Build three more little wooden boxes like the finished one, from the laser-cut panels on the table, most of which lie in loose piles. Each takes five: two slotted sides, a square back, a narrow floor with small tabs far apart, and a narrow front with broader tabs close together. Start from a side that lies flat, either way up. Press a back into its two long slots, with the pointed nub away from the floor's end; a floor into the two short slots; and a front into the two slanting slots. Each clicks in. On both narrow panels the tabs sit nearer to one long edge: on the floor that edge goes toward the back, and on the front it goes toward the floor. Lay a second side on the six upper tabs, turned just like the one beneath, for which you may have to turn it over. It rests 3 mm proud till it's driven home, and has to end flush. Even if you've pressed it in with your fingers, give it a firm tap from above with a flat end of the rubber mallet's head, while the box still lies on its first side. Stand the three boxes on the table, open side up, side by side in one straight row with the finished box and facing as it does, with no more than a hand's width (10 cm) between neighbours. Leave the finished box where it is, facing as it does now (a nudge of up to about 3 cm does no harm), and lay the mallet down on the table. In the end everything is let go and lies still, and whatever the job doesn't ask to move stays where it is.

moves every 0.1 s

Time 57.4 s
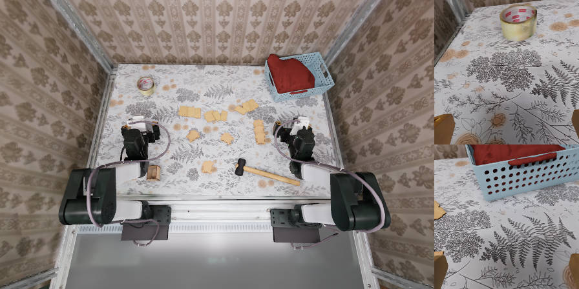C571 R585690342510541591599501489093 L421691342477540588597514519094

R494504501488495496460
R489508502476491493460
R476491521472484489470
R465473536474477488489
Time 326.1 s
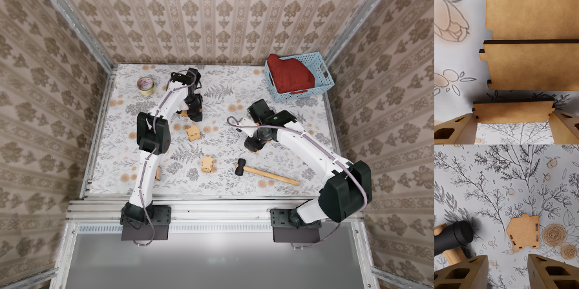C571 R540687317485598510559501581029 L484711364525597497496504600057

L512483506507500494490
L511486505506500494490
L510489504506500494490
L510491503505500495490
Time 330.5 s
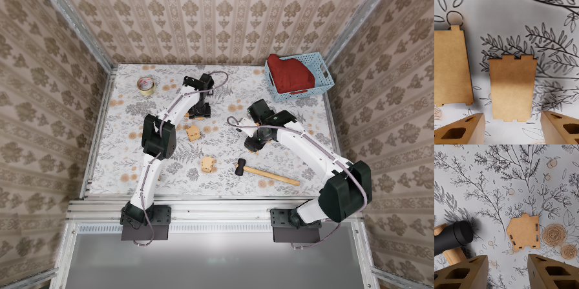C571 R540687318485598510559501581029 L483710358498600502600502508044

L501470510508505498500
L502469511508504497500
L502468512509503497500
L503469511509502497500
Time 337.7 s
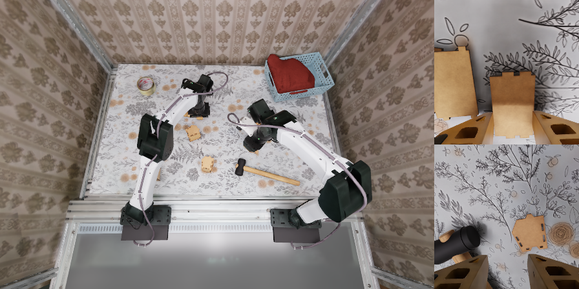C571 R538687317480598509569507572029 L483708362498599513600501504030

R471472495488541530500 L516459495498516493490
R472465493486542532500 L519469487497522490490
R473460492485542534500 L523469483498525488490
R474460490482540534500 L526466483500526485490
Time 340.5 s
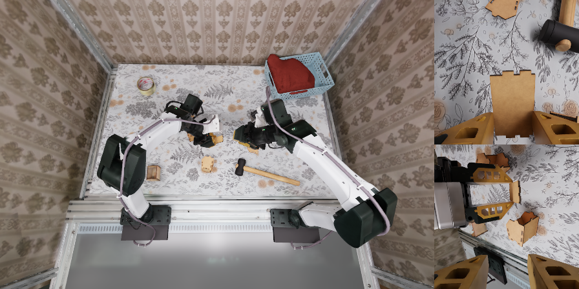C571 R522666313432572512570569485029 L503691321566574488499484401030

L519461479514519479490
R494508501 L517464481511515481490
R488514503 L515465482509512483490
R486518504 L515466488507509485490
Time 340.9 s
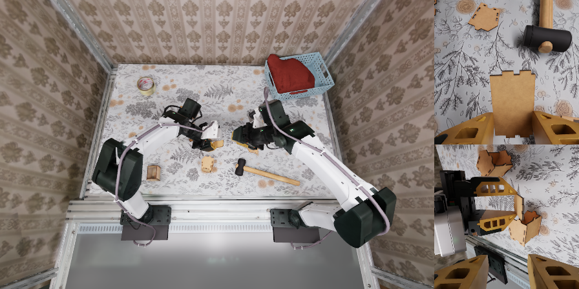C571 R519667312431571511570570486029 L503690316570570485488491401030

R487520506 L514467492506508487490
R493516507 L515468494505507488490
R497511507 L514468494504506489490
R500508507501502499500 L514469494504506489490
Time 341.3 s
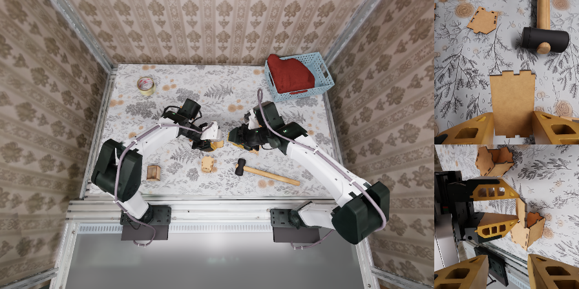C571 R516669312430571511570570486029 L504689316571569485486493401030

R501508506 L514469494504505489490
R502509505 L512471495503505490490
R502509504500502498500 L509478498502503492490
R502508504500502498500 L506487500501502495490
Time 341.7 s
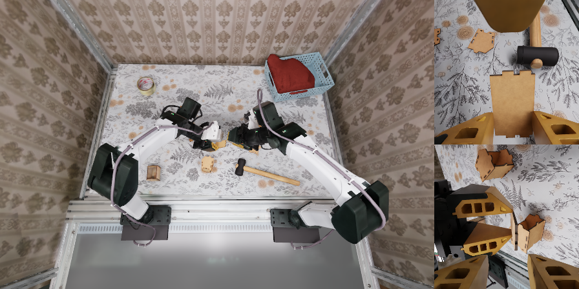C571 R516671313431571512570570486029 L506683314575564484482497402030

R502506503 L504494501
R501502502 L502496502
L501498502
hold
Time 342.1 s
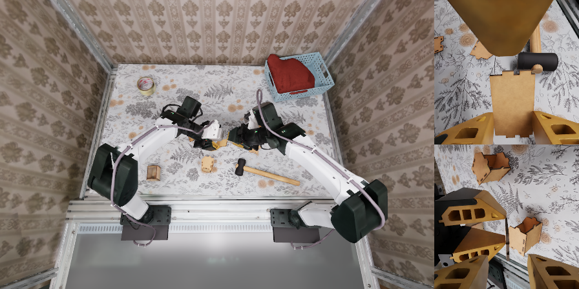C571 R517672313432572513570570485029 L507681315576563484481498402030

L499502500
L499502500
L499502500
L499502500
L499502500
L499502500
L499502500
L499502500
L499502500
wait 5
R497501501
R494503502
R491506502
R489508501
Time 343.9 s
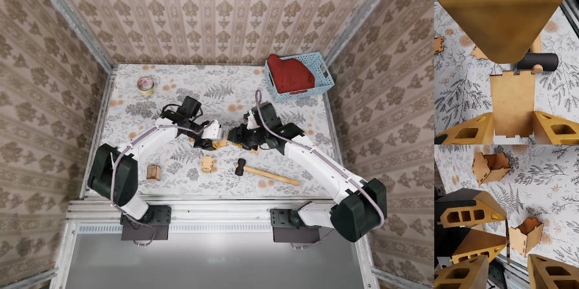C571 R516672313432572512570570485029 L507681315576562484481498402030

R491507501
R493507501
R493507502
R493507501
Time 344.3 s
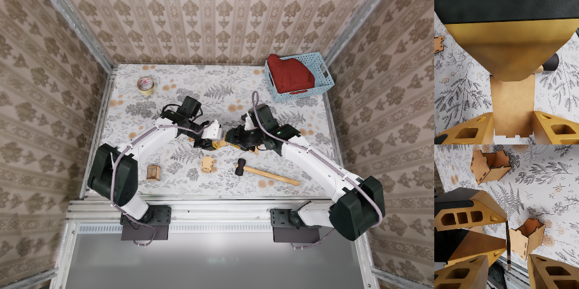C571 R514674313431572512570570485029 L507681315576563484481498402030

R493507501
R493507501
R494506501
R495505501
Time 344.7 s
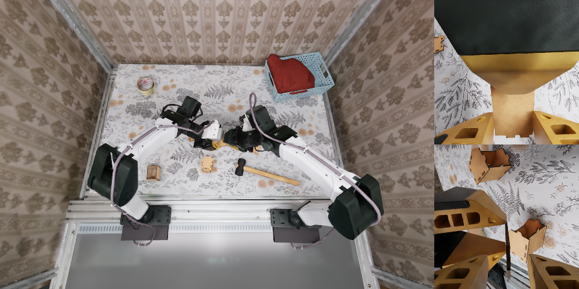C571 R513675313431572512570570485029 L507681315576563484481498402030

R497504501
R497503501
R497503501
R498502501
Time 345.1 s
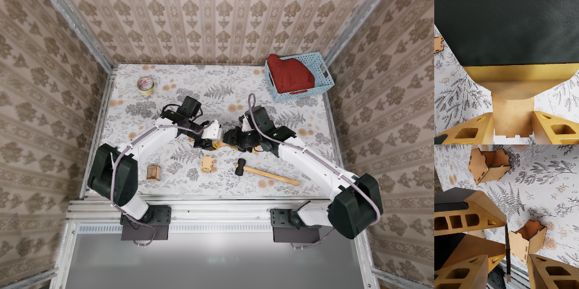C571 R512676313432572513570570485029 L507681315576563484481498402030

hold
hold
hold
hold
R500500500500500500472
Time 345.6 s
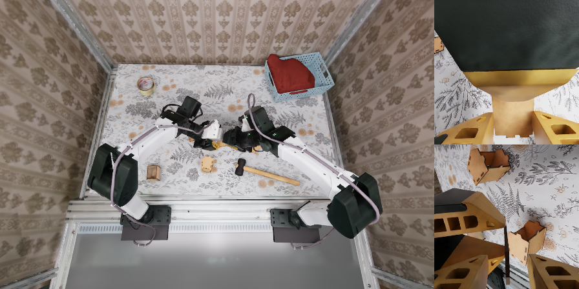C571 R512676313432572513570569485020 L507681315576563484481498402030

R500499500500500500472
R500500500500500500491
hold
hold
hold
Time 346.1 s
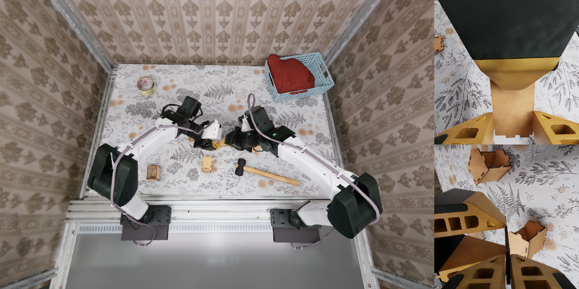C571 R512676313432572513570570485002 L507681315576563484481498402030

L500501500500500500516
L500501500500500500516
L500501500500500500511
hold
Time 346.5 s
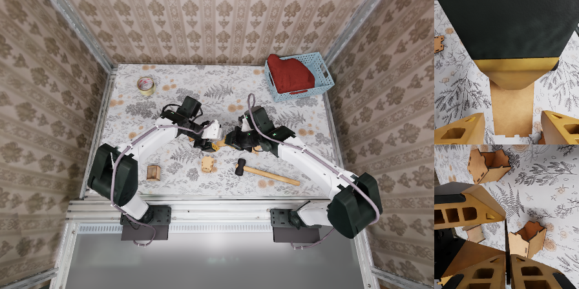C571 R512676313432572513570569485002 L507681315576563484481498402044

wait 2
L493499501
L487498502
R517506499509487488499 L479495504
R534513498519474476499 L471492505
R543516501525464468499 L464497513490490509500
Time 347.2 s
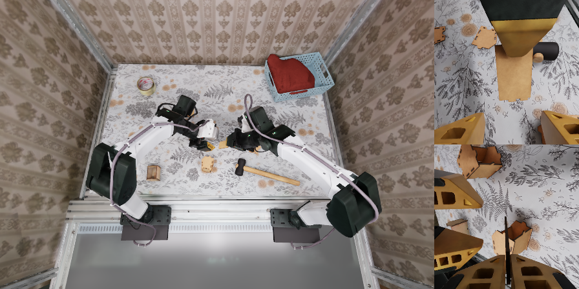C571 R515679313439578511579562501002 L501682316575564485483497402044

R547515504526457466499 L461501519481480518500
R547515504523453465499 L467504532477472524500
R548516502520449464499 L471511541475466527500
R547515498515448466499 L472518542475461528500
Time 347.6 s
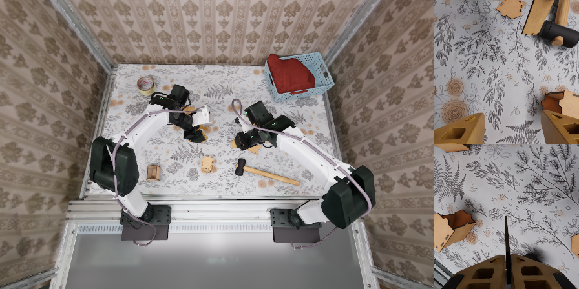C571 R526683315461592510582530548002 L493683327564576490509479403044

R547512497511448467499 L472519542476458529500
R544509497506451470499 L471517541478456528500
R541507497503454473499 L471516543481454528500
R537506497500459477499 L469516541483452527500
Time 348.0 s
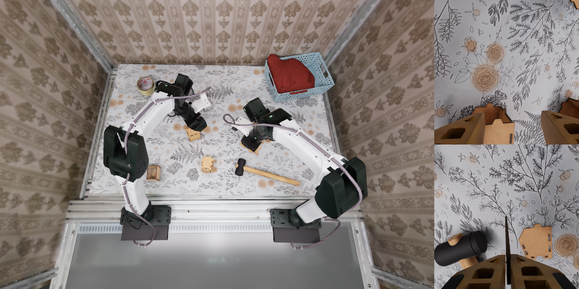C571 R536687317482598506556505583002 L488688341546589496552470420044

R535506496498463480499 L467517540486451527500
R529507496497469484499 L465517538489450526500
R524508497497475486499 L464517537491449526500
R519509495496483490499 L464517536495451523500
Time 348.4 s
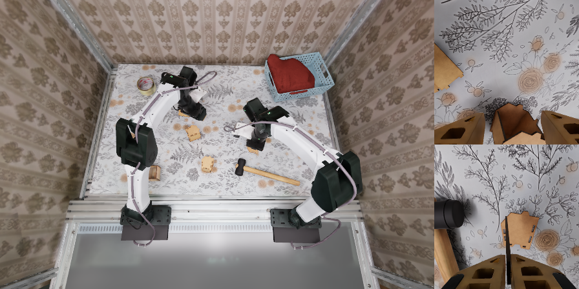C571 R542690318494600503531499595002 L482693353525597503587479455044

R516510493495489492499 L465517535498453521500
R514510492495494494499 L468516530500459518500
R512510491495496495499 L471515529502463516500
R511510491495498496499 L476517522501472513500
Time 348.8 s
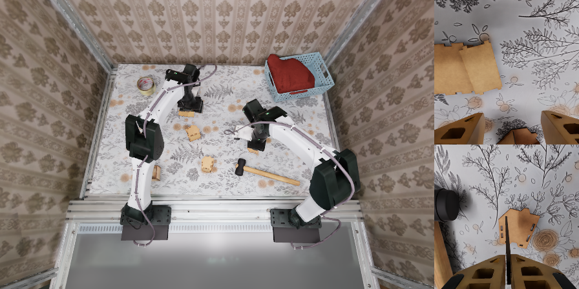C571 R543693317498600502525499597002 L477698361509599509599492489044

R510509493496498497499 L480519515501480510500
R509507494497499497499 L483514509500487507500
R509506495497499498499 L486508507501492506500
R509505495497499498499 L487505507501494505500
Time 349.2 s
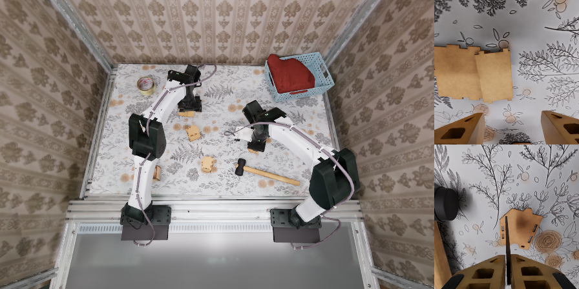C571 R543694317498600502524499597002 L475701363504600509600496499044

R508504495496499498499 L488505507501495504500
R508503494496499497499 L489504506501496504500
R508503494496499497499 L489505506501496504500
R507502494497500498499 L491504506501497503500
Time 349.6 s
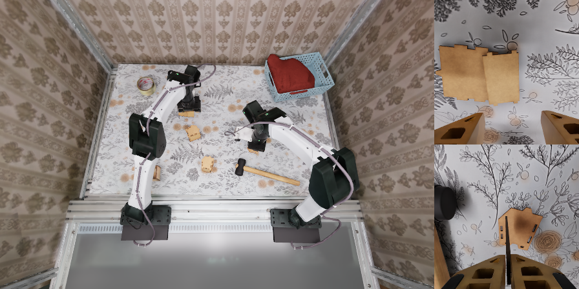C571 R544695317498600501523499597002 L473703363501600509600499502044

R506501494497500498499 L494501505
R505501493497500498499 L498498504
R504500494 L500496503
R502500496 L501497501
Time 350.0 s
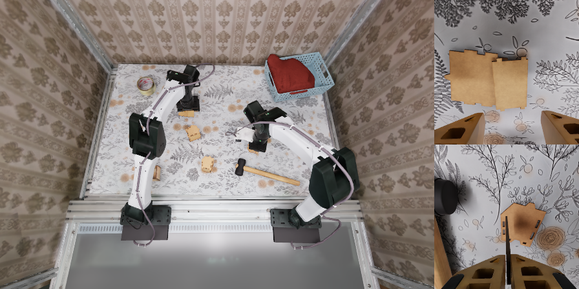C571 R545695316500600499523501597002 L472703364500600510600500504044

R502500497
hold
hold
hold
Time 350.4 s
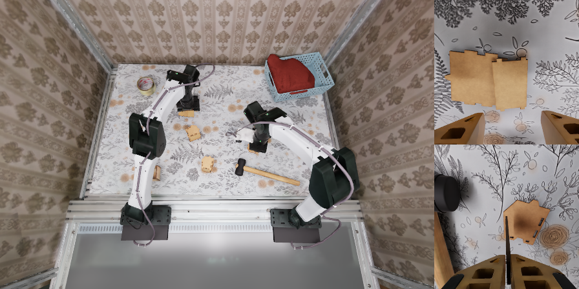C571 R546695316500600498523502597002 L472703365500600510600500504044

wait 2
R500501501 L499503503502500503500
R501503500 L496507507505500507500
R502505500 L497513506505500508500
R501505501 L498518503504500508500
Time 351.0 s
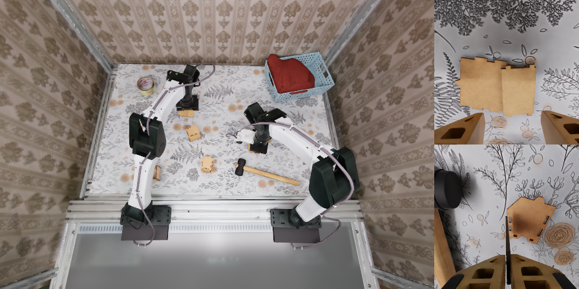C571 R547696314501600497523503597002 L470703366496599513600504504044

R499503504 L500518500502500506500
R498502506503500502499 L502517497501501504500
R498502507503500502499 L504516496
R498503507504500502499 L504516493498501502500
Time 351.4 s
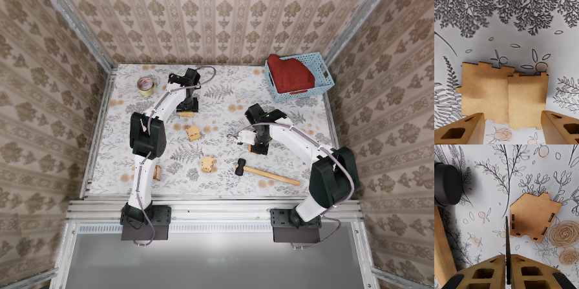C571 R548697313502600495524504597002 L468707366491599514600508505044

R497502508504500502499 L505512495
R496500508504500502499 L506509496
R495498509504500502499 L506510497
R495498508504500502499 L505510496
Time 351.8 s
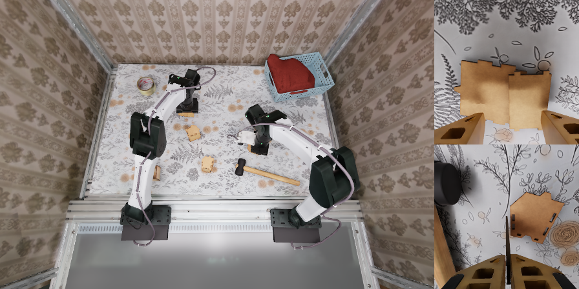C571 R548698313502600495524504597002 L468708366491599513600508505044

R495498508504500502499 L505511496
R496498507503500502499 L505511496
R497498506503500502499 L505512495
R498498504 L505512495
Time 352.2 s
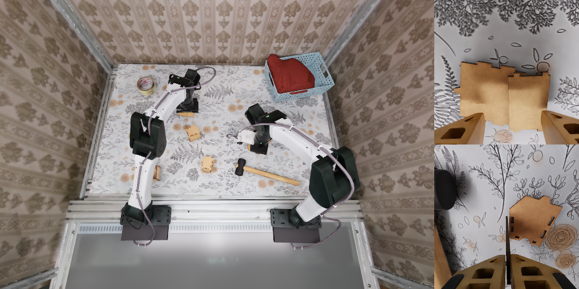C571 R547698315501600498524502597002 L468708366491599514600508505044

R498498503 L505513495
R499498501 L505514494
L504516493498502502500
L504517492498502502500
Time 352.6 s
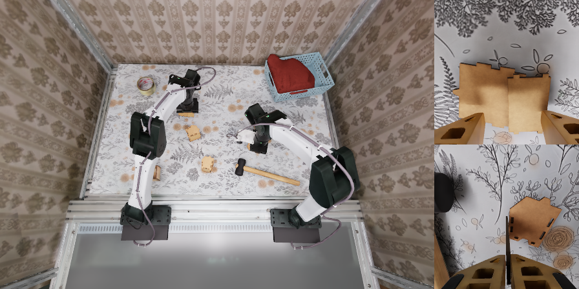C571 R547698315500600498524501597002 L468709366491599514600508505044

L504515493498502502500
L505512495
L506510496
L505510495
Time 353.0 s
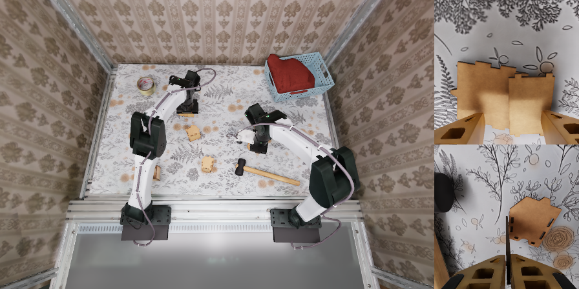C571 R547698315500600498524501597002 L468710366491599513600508505044

L505510495
L504510495
L503509495
L503508495
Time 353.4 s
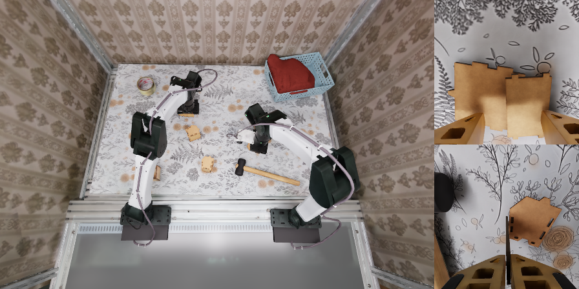C571 R547698315500600499524501597002 L469710366489598514599510504044

L503508495
L503508495
L503509495
L503508495
L503509495
R500500501499501499499 L501497497
R500498502499503499499 L500485499
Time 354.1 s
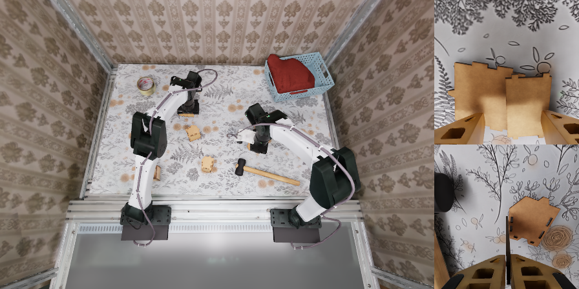C571 R547698316500600499524501597002 L469710366489598514599510504044

R499498502499503500499 L500485500
R499497503499504500499 L501486500
R498496503499505500499 L500491497
R498496504499507499499 L501501492496500501500
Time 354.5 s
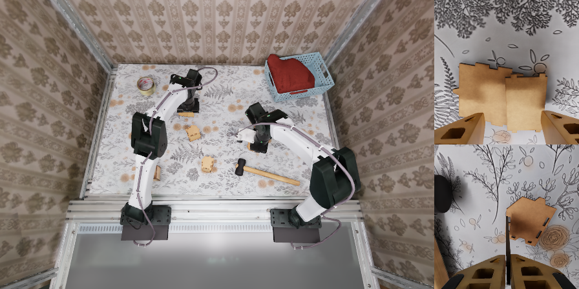C571 R547697316500600500525500597002 L469708366489598514599510504044

R498496503499507499499 L503506490496500503500
R499498502498506499499 L504507490496500503500
R500501500497505499499 L506502494498500503500
R500502499497504499499 L505496499500500502500
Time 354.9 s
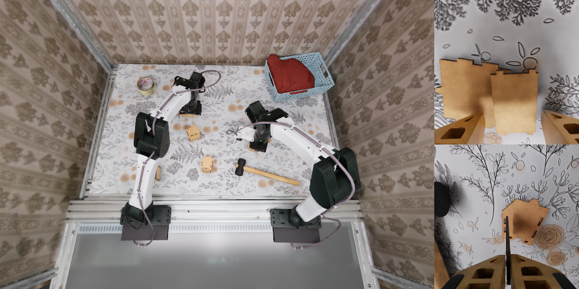C571 R546696317499600501528499596002 L471710365488598513599512503044

R500503499497503499499 L502494501
R500503499497503498499 L501495501
R500505499497502498499 L500497499
R501506498497502498499 L500497499
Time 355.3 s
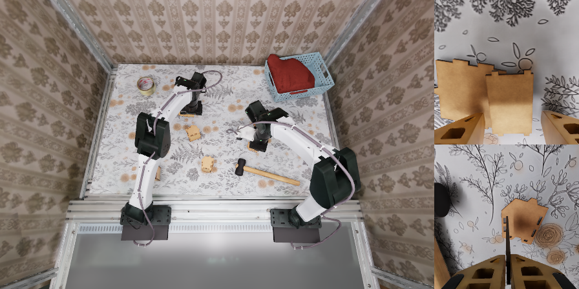C571 R546695318499600501530499595002 L472710365487598513599513502044

R500507498497502499499 L500497499
R500507498497502499499 L499498499
R500507498497501499499 L499499499
R500507498497501499499 L499500499
R501507498497501498499
R501507498497501498499 L499501499
R500506499
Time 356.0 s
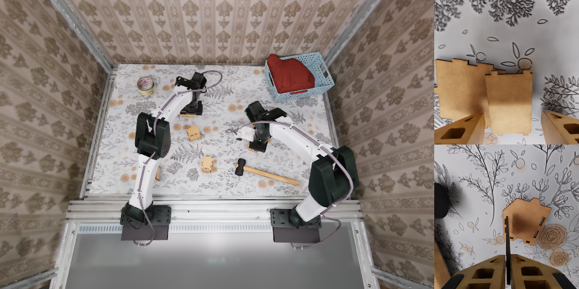C571 R546697317500600499531501595002 L472710365487598513599513503044

R500502499 L499502499
L499503499
L499503499
L499504499
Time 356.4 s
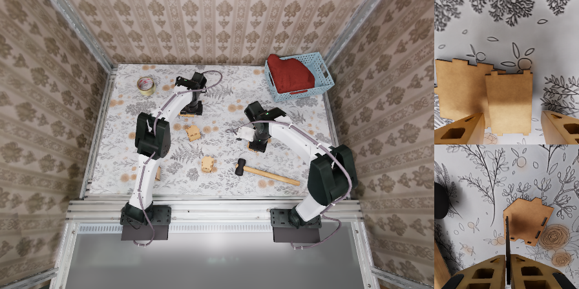C571 R546697317500600498531502595002 L472710365487598513599513503044

L499506498499500501500
L499507498
L499507498
L499507497
L499507497
L499507497
L498507497
L498507496
L499507497
L498507497
R499501500 L499496498
R499502500 L500487499
R499502500 L500485500
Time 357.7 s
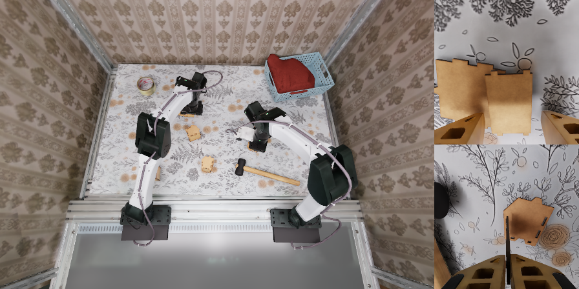C571 R546697317500600498531502595002 L472710365486598513599513503044

R499504501 L500485500
R499505501 L500486499
R499505500 L500493500500500498500
R499506501 L499499502502500496500
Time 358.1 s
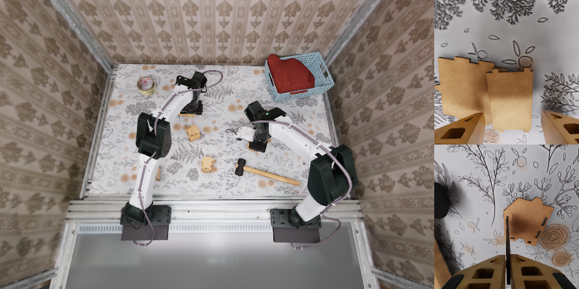C571 R546697317500600498531502595002 L472710365486598512599514502044

R499506501 L499499502502500496500
R499507501 L499495503503500495500
R499507501 L499493505503500494500
R499507501 L498495502501500495500
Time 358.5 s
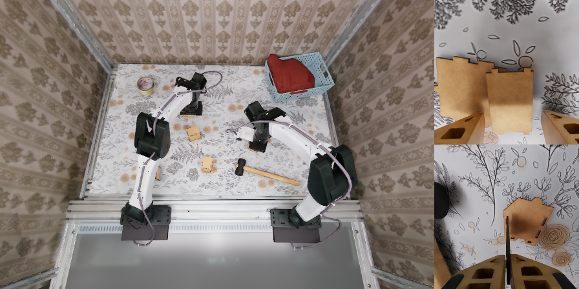C571 R546697317500600498531502595002 L472710364487598514599513503044

R499508501 L498497500500500495500
R499508501 L497497500500500496500
R499508500 L497497500500500496500
R500506499 L497498500500500496500
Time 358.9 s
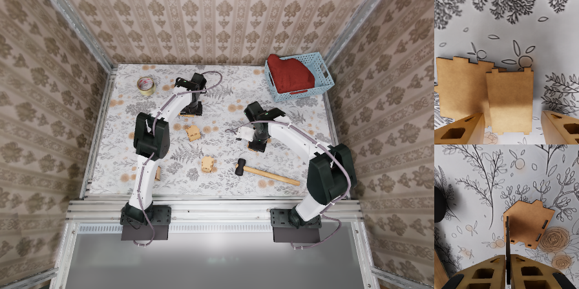C571 R546698317500600498532501595002 L472710364487598515599512503044

R500505499 L497499500499500496500
R500504499 L497500500499500496500
R500505499 L497500500499500496500
R500505499 L497501500499500496500
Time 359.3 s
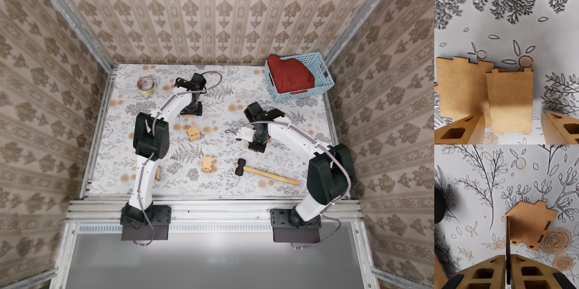C571 R546699317500600499532501595002 L472710364487598516599512503044

R500503499 L497501500499500497500
R500503498 L497502500499500497500
R500503498 L497502500498500497500
R500503498 L497503500498500497500
R501503498 L497504500498500497500
R501503498 L497505499498500497500
R501503498 L497507499498500497500
R501503498 L497507499498500497500
R501503498 L497506499498500497500
R501503498 L497506499498500497500
R501503498 L497506499498500497500
R501503498 L497506499498500497500
R501503498 L497507499498500497500
R501503497 L497507499498500497500
R501503497 L497507499498500497500
R502506496498500499499 L497506499498500497500
R503509495496500498499 L497506499498500497500
R505517489494500497499 L497507499498500497500
R507524485491500496499 L497507499498500497500
R510532479488500494499 L497506499498500497500
R513539473485500493499 L497506499498500497500
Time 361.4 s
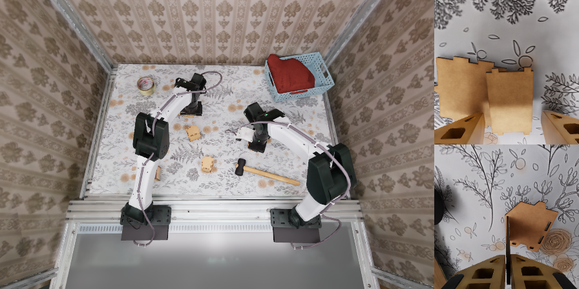C571 R546699317500600499532501595002 L472710364488598516599512503044

R520551460478500490499 L497506499498500497500
R525563448472500487499 L497507499498500497500
R525559450474500487499 L497507499498500497500
R525558450474500487499 L497506499498500497500
R515536470484500492499 L497506499498500497500
R506514489494500497499 L497506499498500497500
R502503497498500499499 L497507499498500497500
R498495504502500501499 L497506499498500497500
R499498502 L497506499498500497500
L497506499498500497500
L497507499498500497500
L497506499498500497500
L497506499498500497500
L497506499498500497500
L497507499498500497500
L497507499498500497500
L497507499498500497477
L497506499498500497477
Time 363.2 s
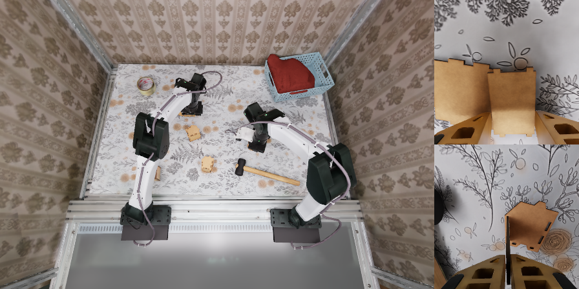C571 R546699317500600499532501595002 L473711365489598516599510503033

L495506498497500498488
L494505497497500498491
L494505497497500498491
L494505498497500498491
L494505497497500498490
L494505497497500498490
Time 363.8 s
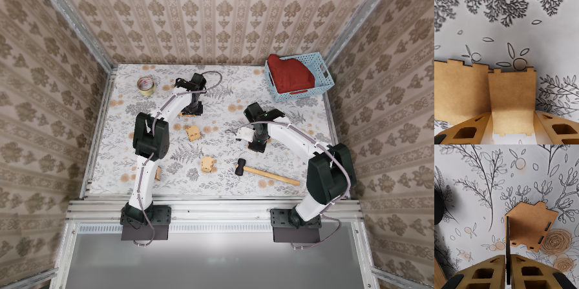C571 R546699317500600499532501595002 L473711365489598516599510503032

L494505498497500498490
L494505497497500498490
L494505497497500498490
L494505498497500498490
L494506497497500498490
L494505497497500498490
R500499501501500500518 L497491498497500498490
R500499501501500500518 L499476498497500498490
R500499501500500500512 L500470500497500498490
L500457499497501498490
